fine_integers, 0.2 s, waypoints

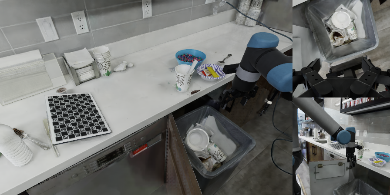R 450 -57 21, 7 -3 -100, -34 -94 0, 85. Camera 179 514 524, 67 -38 -64, -52 -85 -5
44996,-5740,2121,30800,-5402,1203,8488

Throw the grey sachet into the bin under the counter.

45082,-5869,2427,30799,-5393,1241,8500
